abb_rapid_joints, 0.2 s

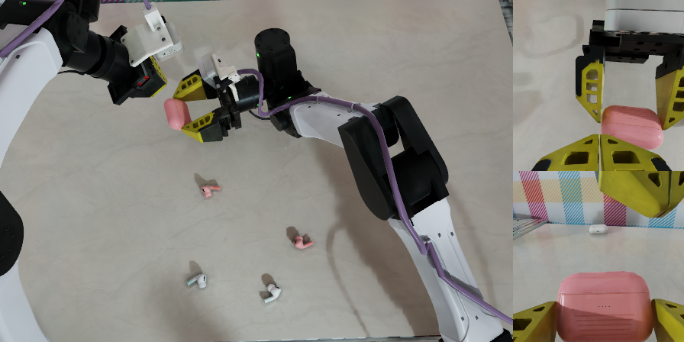R joints 28 150 104 33 -77 -10, 427 109 90, -26 96 -5, 96 26 -2, 60. L joints -11 116 106 -58 28 54, 449 139 157, 23 -53 -82, -93 -36 -3, 0. Camera -10 -6 795, 42 -1 -91, -4 -100 -1
T_ROB_R: MoveAbsJ [28.4,149.7,104.2,33.5,-77.3,-9.7], vmax, fine, tool0;
T_ROB_R: g_MoveTo 60.1;
T_ROB_L: MoveAbsJ [-11.0,116.1,105.8,-57.6,28.4,53.7], vmax, fine, tool0;
T_ROB_L: g_MoveTo 0.0;

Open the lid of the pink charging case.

T_ROB_R: MoveAbsJ [28.1,153.8,107.9,46.5,-80.0,3.0], vmax, fine, tool0;
T_ROB_R: g_MoveTo 46.1;
T_ROB_L: MoveAbsJ [-11.5,117.2,106.8,-60.1,30.8,55.2], vmax, fine, tool0;
